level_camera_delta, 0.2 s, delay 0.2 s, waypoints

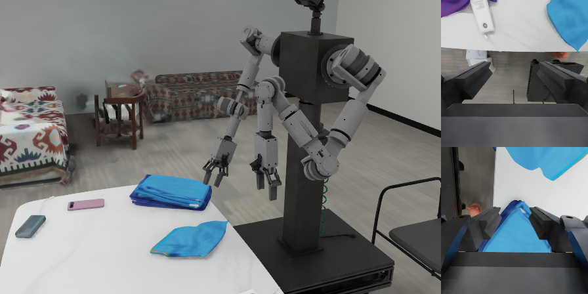R -40 827 1797, -35 91 -23, -76 -42 -50, 49. L 152 648 1325, 5 100 -1, -35 2 94, 74. Camera 946, 0 34 94, 100 0 0

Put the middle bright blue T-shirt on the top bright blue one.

R491483536506565479506 L501501501500500500500
